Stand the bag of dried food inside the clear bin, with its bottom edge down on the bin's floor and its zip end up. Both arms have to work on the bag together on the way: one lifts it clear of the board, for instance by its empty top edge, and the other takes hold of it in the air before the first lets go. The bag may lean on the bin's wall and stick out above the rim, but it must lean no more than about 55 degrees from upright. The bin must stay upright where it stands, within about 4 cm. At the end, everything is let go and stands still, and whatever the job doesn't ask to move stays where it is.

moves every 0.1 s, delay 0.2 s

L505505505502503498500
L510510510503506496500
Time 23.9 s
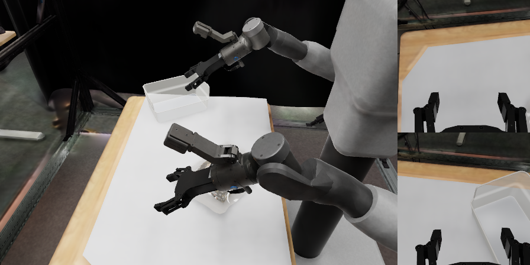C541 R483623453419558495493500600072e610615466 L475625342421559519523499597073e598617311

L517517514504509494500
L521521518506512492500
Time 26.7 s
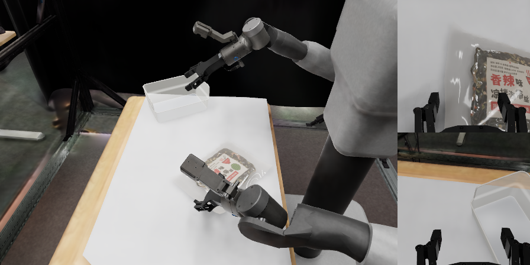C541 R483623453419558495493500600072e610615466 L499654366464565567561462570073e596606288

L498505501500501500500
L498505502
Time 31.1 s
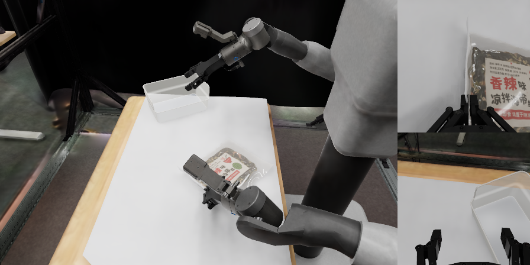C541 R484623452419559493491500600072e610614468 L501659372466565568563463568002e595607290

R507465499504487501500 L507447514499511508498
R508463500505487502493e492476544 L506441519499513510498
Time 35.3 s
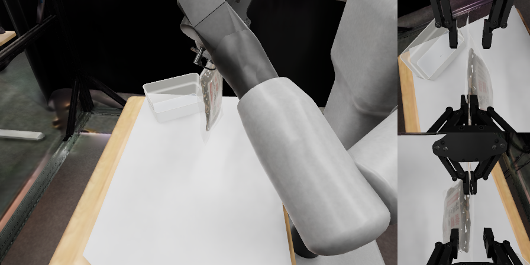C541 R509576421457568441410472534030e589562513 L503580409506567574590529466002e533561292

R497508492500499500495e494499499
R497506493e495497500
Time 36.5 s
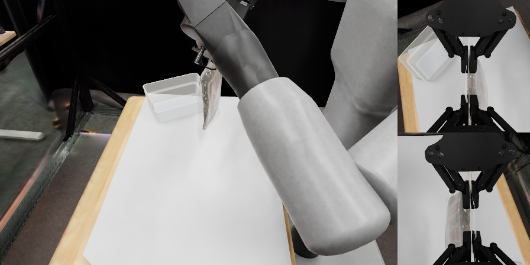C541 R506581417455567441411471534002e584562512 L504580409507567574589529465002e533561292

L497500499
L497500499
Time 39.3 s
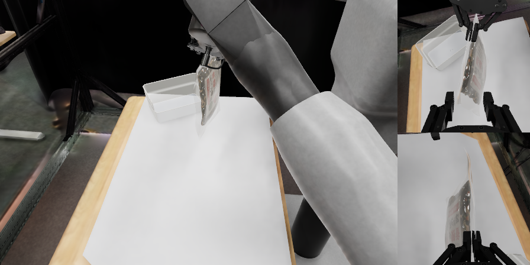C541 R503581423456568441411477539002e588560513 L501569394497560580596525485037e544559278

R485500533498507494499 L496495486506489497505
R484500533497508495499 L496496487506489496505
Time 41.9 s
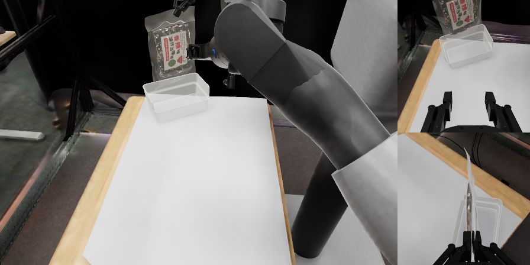C541 R474582488450570448440516579002e583554513 L498565384479549585598515515041e557561269

hold
R500500498
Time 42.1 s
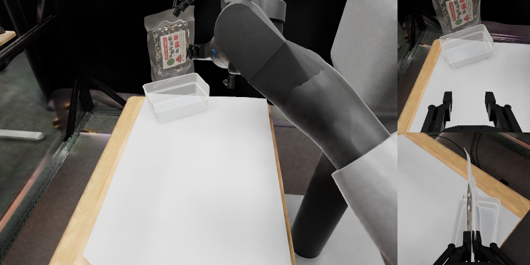C541 R474582488450570448441516579002e582554513 L498565384479549585598515515041e557561269

R500500498
hold
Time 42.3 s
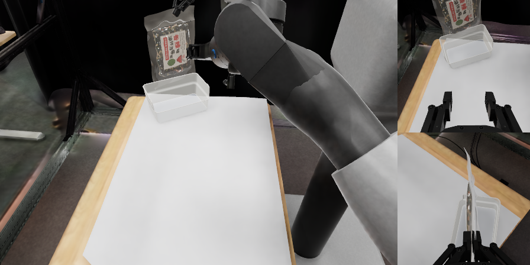C541 R474582488451570448440516579002e582554513 L498565384479549585598515515041e557561269

hold
hold
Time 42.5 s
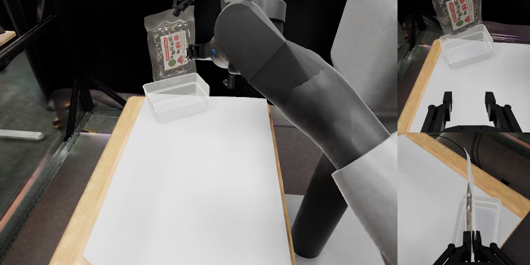C541 R474582488451570448440517579002e582554513 L498565384479549585598515515041e557561269

hold
hold
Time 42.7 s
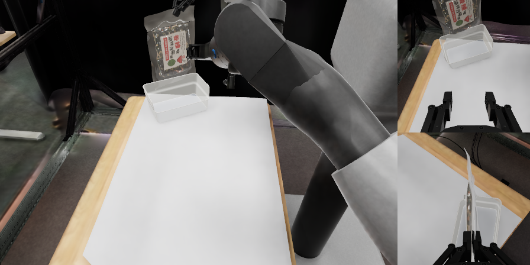C541 R474582488451570448440517579002e582554513 L498565384479549585598515515041e557561269

hold
hold
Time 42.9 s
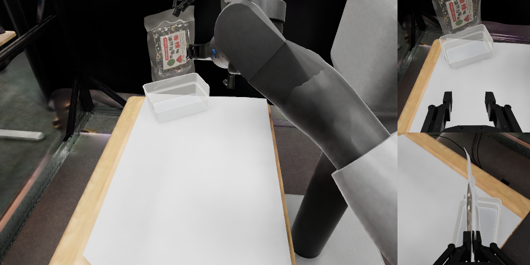C541 R474582488451570448440517579002e582554513 L498565384479549585598515515041e557561269

hold
R497507499
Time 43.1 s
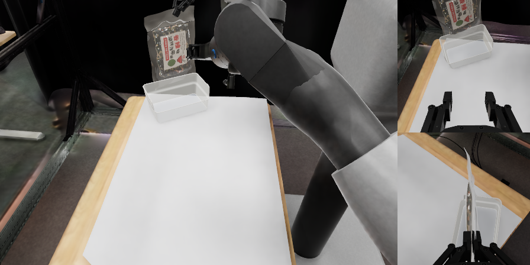C541 R474582488451570448440517579002e582554513 L498565384479549585598515515041e557561269

R494514499500501500499
R495526500499503499499
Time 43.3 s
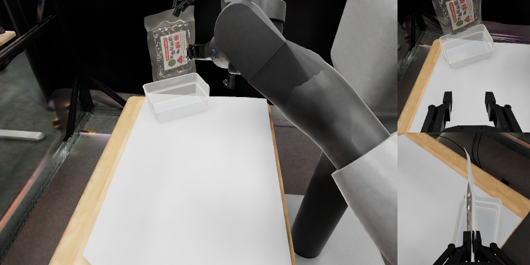C541 R473583488451570448440517579002e582555512 L498565384479549585598515515041e557561269

R497532502499505499499
R498535507500506499499
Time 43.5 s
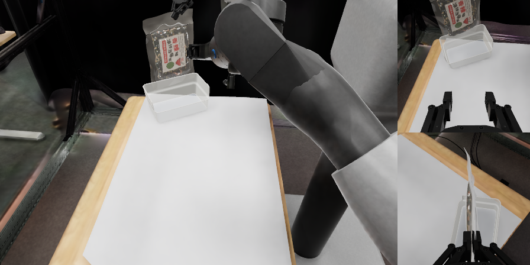C541 R471587488449569448442517580002e582556512 L498565384479549585598515515041e557561269

R498530511501506500499
R499518509501504500499
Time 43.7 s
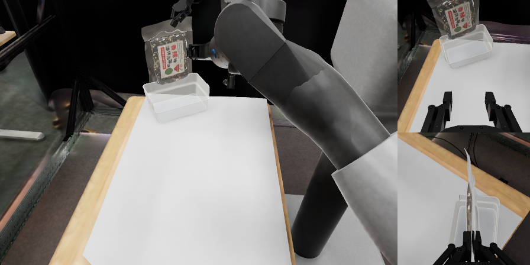C541 R471594488448569450446518582002e583558512 L498565384479549585598515515041e557561269

R498513509500503500499
R496512511500503500499
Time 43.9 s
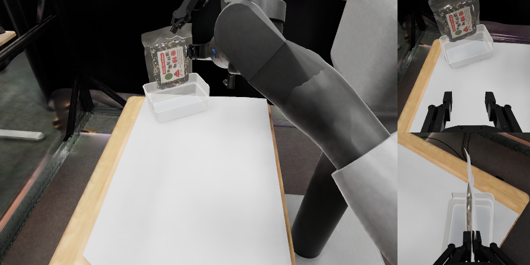C541 R470599490447570453449517584002e584559512 L498565384479549585598515515041e557561269

R496514512500503500499
R496512508500502500499
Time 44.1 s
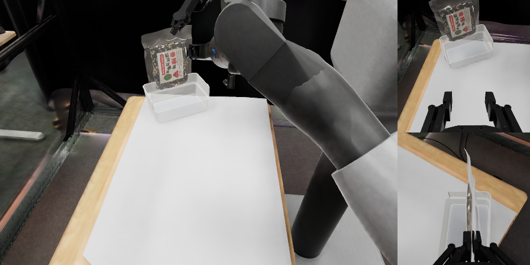C541 R470601493445570454450517585002e584560512 L498565384479549585598515515041e557561269

R498509506
R498507505500502500499
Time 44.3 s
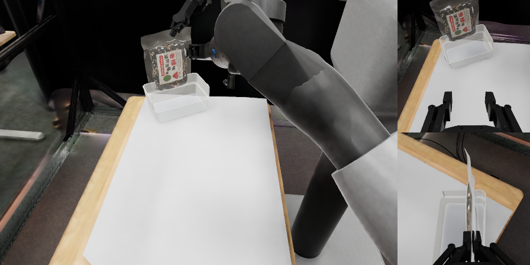C541 R469603495444570455452517586002e583560512 L498565384479549585598515515041e557561269

R499507505
R499506505
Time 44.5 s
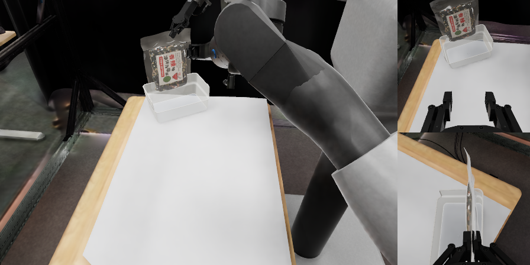C541 R468604496444570455453517586002e583561512 L498565384479549585598515515041e557561269

R498506505500502500499
R498506504
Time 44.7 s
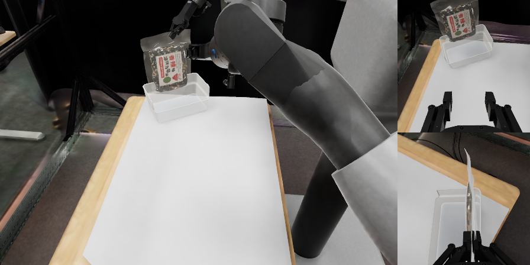C541 R468605497444570456453517587002e583561512 L498565384479549585598515515041e557561269

R499504503
R499502501
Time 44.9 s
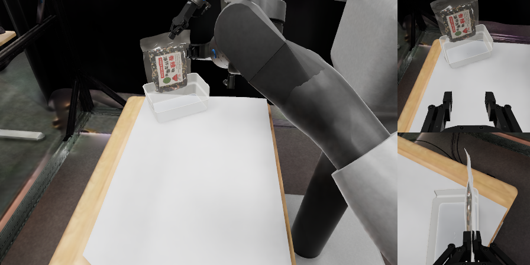C541 R467606498443570456455518587002e583561512 L498565384479549585598515515041e557561269

hold
hold
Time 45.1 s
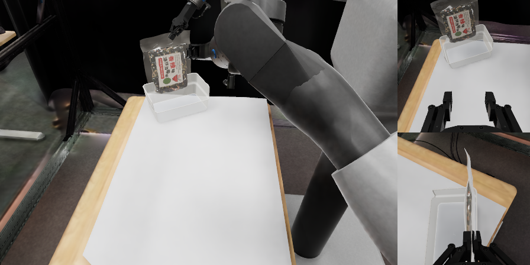C541 R467606498443570456455518587002e583561512 L498565384479549585598515515041e557561269

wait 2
R500504500
R500507500
R501509500
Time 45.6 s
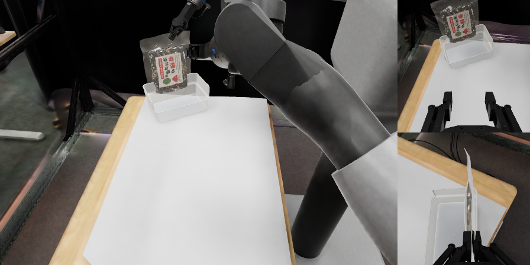C541 R467607498443569456454517587002e583562512 L498565384479549585598515515041e557561269

R501505500
R500505500
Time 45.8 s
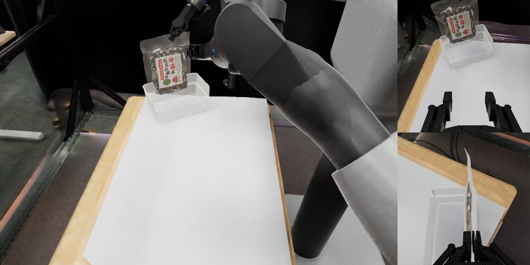C541 R467608498443570456454517587002e583562512 L498565384479549585598515515041e557561269

R500507500
R501509500
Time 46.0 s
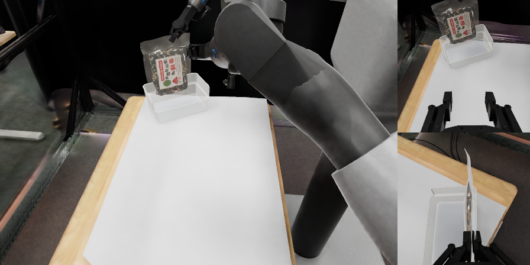C541 R467609498443570456454517587002e583562511 L498565384479549585598515515041e557561269

R501510501
R500500500500500500499
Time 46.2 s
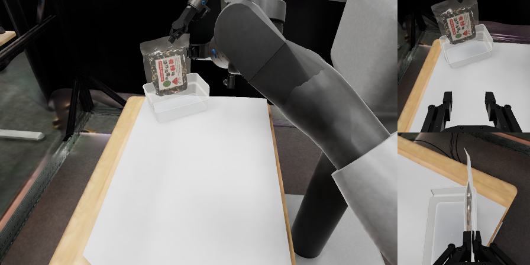C541 R467609498442569456454517587002e583562511 L498565384479549585598515515041e557561269

R500500500
hold
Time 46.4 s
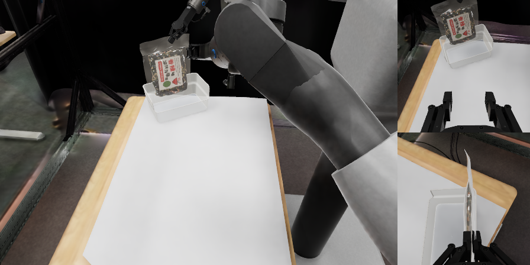C541 R467609498442569456454517587002e583562511 L498565384479549585598515515041e557561269

hold
hold
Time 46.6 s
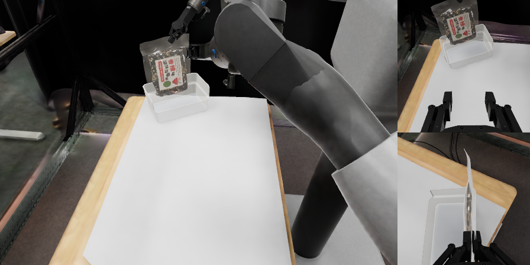C541 R467609498442569456454517587002e583562511 L498565384479549585598515515041e557561269

R501501500500500500539
R501501500500500500539
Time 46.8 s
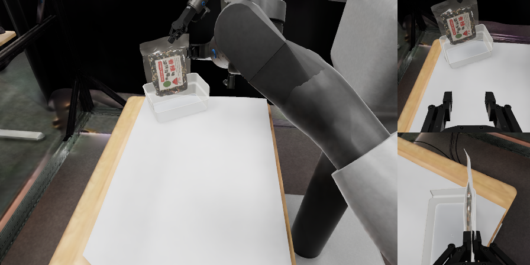C541 R467609498442569456454517587002e583562511 L498565384479549585598515515041e557561269

R500501500500500500529
R500501500500500500509
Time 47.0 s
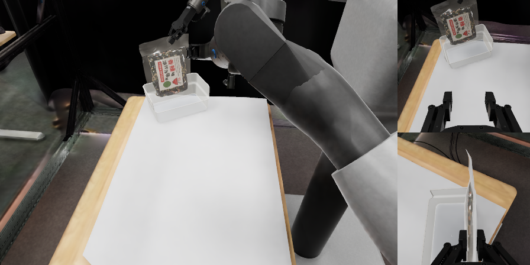C541 R467609498442569456454517587031e583562511 L498565384479549585598515515041e557561269

hold
hold
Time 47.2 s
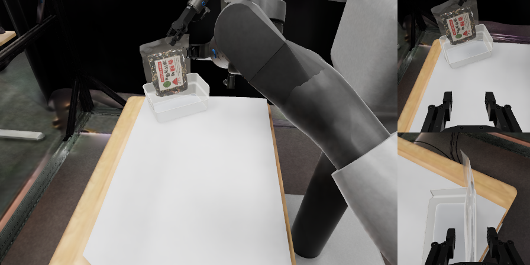C541 R467609498442569456454517587039e583562511 L498565384479549585598515515041e557561269

hold
R507490506500500500511
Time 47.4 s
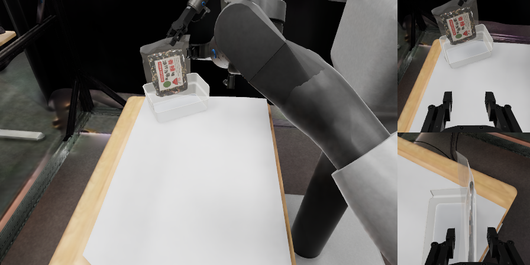C541 R467610498442569456454517587039e583562511 L498565384479549585598515515041e557561269

R515479511500500500511
R518467515500500501514
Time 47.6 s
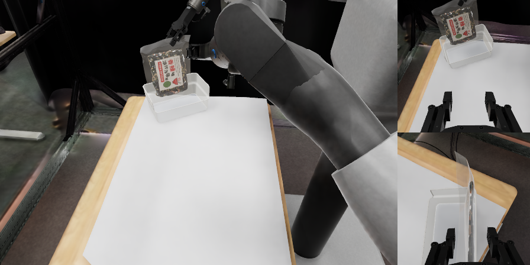C541 R468609498443569456454517587043e584562512 L498565384479549585598515515041e557561269

R518462514500500501509
R513465512500500500505
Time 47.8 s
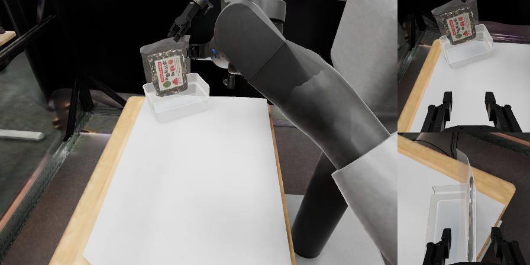C541 R472603501442569456454517587052e587559513 L498565384479549585598515515041e557561269

R509469509
R504482504
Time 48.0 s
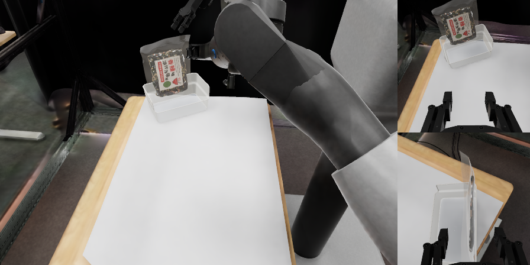C541 R475596504443569456454518587057e589557514 L498565384479549585598515515041e557561269

R501493503
hold
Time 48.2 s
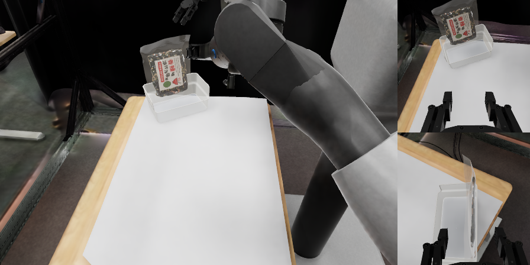C541 R476591505442569456454517587057e590556514 L498565384479549585598515515041e557561269

hold
hold
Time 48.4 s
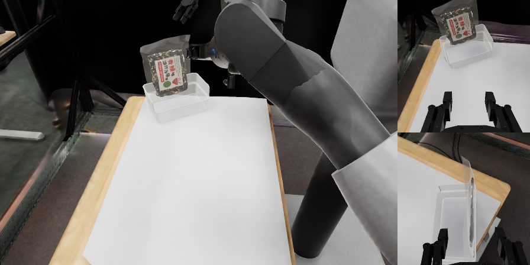C541 R476591505442569456454517587057e590555514 L498565384479549585598515515041e557561269

hold
hold
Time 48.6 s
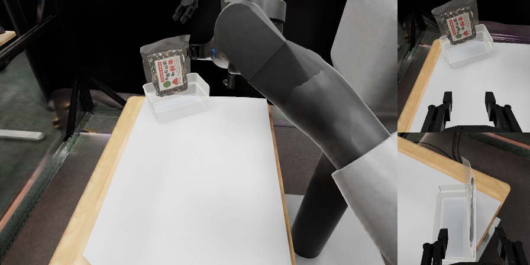C541 R476591505442569456454517587057e590555514 L498565384479549585598515515041e557561269

hold
hold
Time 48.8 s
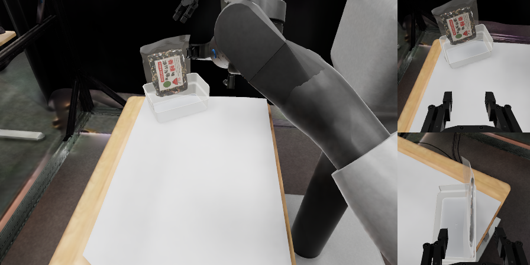C541 R476591505442569456454517587057e590555514 L498565384479549585598515515041e557561269

hold
hold
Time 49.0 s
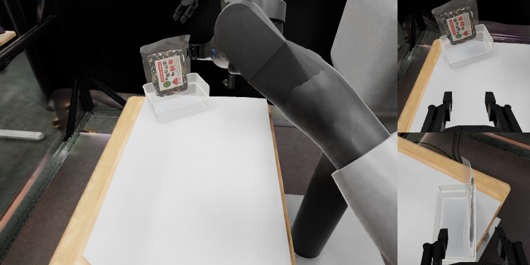C541 R476591505442569456454517587057e590555514 L498565384479549585598515515041e557561269

hold
hold
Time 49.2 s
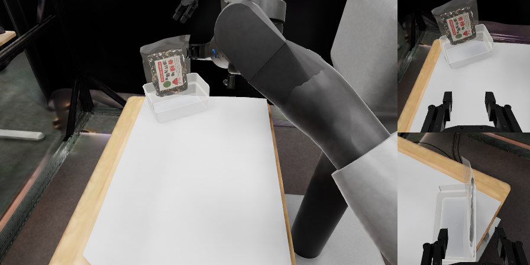C541 R476591505442569456454517587057e590555514 L498565384479549585598515515041e557561269

hold
hold
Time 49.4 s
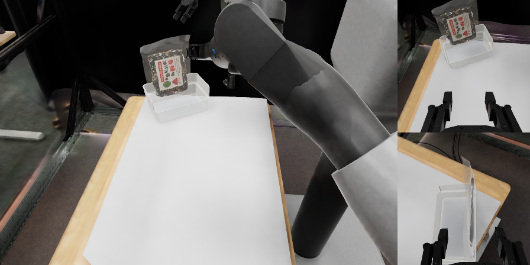C541 R476591505442569456454517587057e590555514 L498565384479549585598515515041e557561269

done
